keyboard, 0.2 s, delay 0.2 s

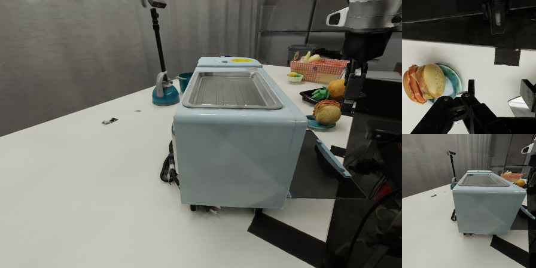R 358 192 461, 12 99 6, -53 11 -84, 59. Camera 317, -1 51 86, 100 3 0

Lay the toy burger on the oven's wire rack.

> d7 r1 w16 i3 e11 j2 z29
